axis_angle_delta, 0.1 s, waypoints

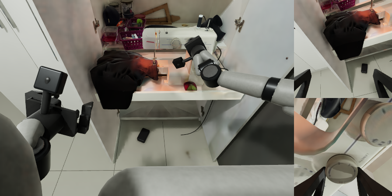R 703 -151 249, 100 -2 -9, 9 58 81, 43. L 324 255 280, 93 -6 -37, -16 -96 -25, 89. Base. Camera 62 61 558, 69 0 -72, -1 -100 -1

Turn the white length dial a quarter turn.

right position: 0.1 0.0 -0.4; rotation: -0.14 0.99 -0.02 1.3; gripper: 6.0
left position: 0.1 -0.1 0.1; rotation: 0.11 0.96 0.25 0.8
base: 0.0 0.0 0.0
